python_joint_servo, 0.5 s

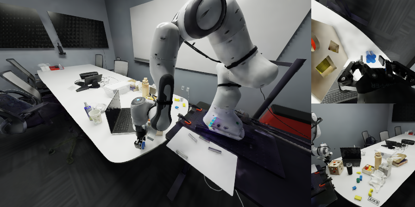R joints 48 45 0 -130 -10 174 33, 313 375 38, 0 0 -100, -40 92 0, 64. Camera 1 611 610, 55 -64 -54, -75 -66 3
arm.servo_j([0.833, 0.787, 0.003, -2.262, -0.172, 3.036, 0.574])
arm.gripper.move(0.064)

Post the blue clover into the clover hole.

arm.servo_j([0.834, 0.787, 0.003, -2.262, -0.172, 3.036, 0.574])
arm.gripper.move(0.009)
